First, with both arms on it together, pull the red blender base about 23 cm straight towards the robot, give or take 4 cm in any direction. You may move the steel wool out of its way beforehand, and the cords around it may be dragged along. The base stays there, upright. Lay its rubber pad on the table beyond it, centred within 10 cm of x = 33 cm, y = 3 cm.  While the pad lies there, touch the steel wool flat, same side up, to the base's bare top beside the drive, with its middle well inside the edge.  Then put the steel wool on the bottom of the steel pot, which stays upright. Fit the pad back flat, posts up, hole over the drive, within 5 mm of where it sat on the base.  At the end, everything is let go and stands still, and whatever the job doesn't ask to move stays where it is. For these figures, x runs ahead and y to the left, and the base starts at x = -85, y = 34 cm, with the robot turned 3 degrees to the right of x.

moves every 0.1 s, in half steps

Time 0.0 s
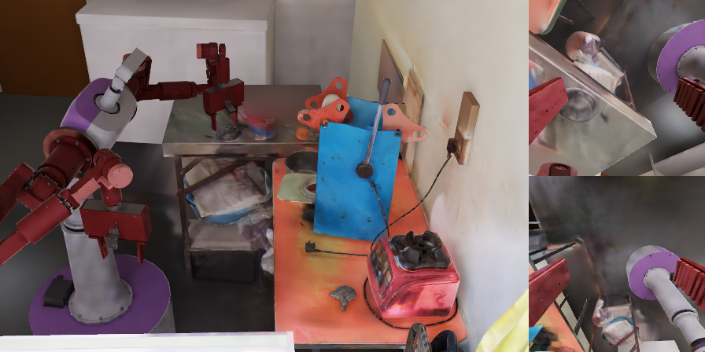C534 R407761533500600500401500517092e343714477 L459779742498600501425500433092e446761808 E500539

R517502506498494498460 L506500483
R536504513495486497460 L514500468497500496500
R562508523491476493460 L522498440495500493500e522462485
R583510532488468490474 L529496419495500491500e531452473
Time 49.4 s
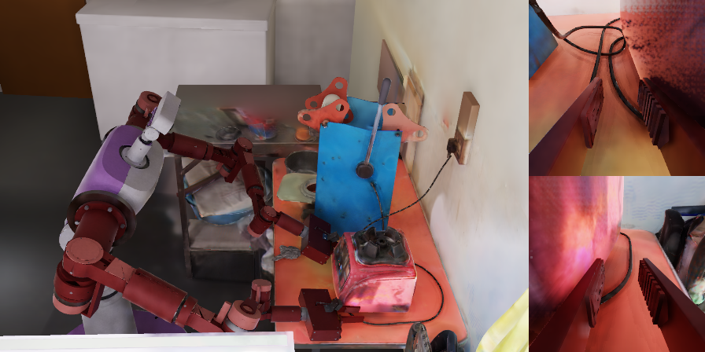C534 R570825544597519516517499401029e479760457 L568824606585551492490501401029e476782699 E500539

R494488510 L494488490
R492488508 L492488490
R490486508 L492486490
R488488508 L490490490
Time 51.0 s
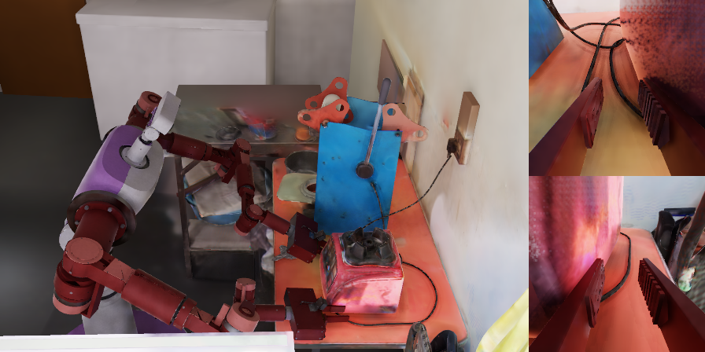C534 R558823542597519516516499401029e478759454 L557822605585551492490501400029e474784701 E500539

R482494508 L484496490
R482494508 L482496488
R482492508 L482494488
R488494510 L490494490
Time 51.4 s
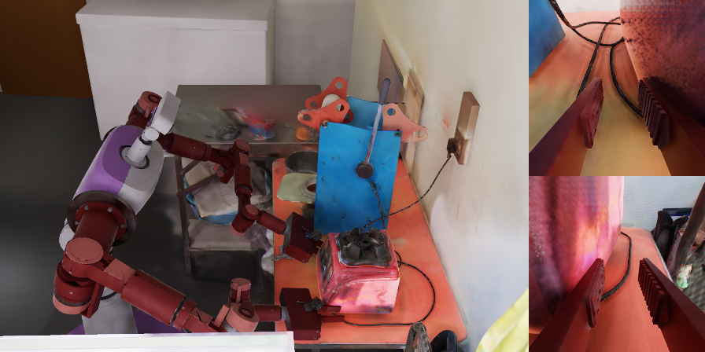C534 R555823542597518516516499401029e477759453 L554822605586551492490501400029e474785701 E500539

R496494510 L496494490
R498494510 L498494490
R498494512 L498496490
R498494510 L498494490
R498494510 L498494490
R498494510 L498496490
R498494510 L498494490
R498494512 L498494490
R498494512 L498496490
R498494510 L498496490
R498494510 L498494490
R498494510 L498494490
R496492510 L498494490
R494490510 L496492490
R492490510 L492490490
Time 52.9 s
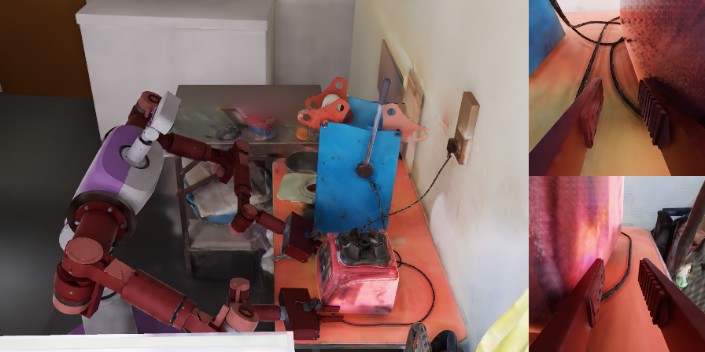C534 R554823542597519516516499401029e477759453 L553822605585551492490501400029e474785701 E500539

R490490510 L490490490
R488490510 L488492490
R486492510 L486494490
R484492508 L484494490
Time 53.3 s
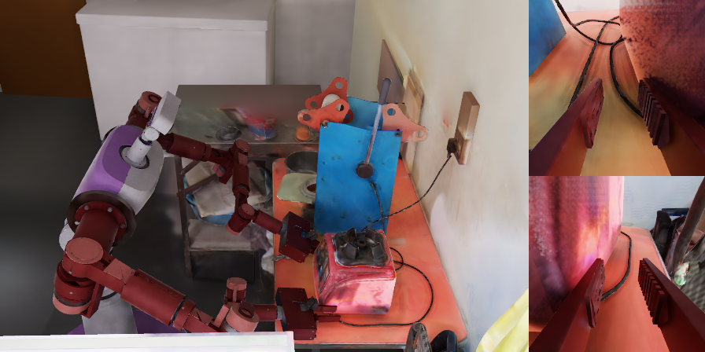C534 R552822542597519516517499401029e477759453 L550821604585551492490501401029e474785701 E500539

R482490510 L482494488
R480490512 L482494488
R480492510 L482494490
R480492510 L480494489
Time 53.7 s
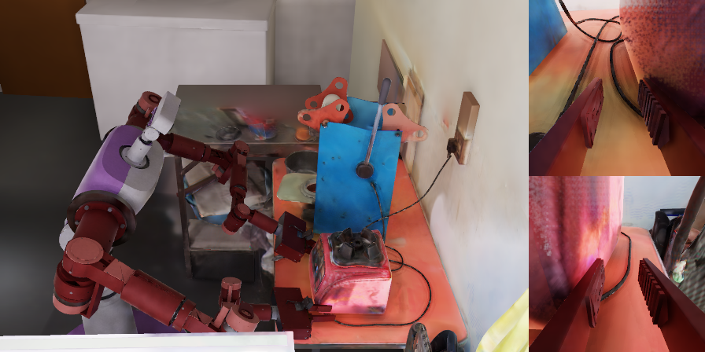C534 R548822542597519516516499401029e477759453 L547821604585551492490501400029e473786701 E500539

R482492510 L480494489
R482492510 L480494489
R480492508 L480494489
R480492508 L480494491
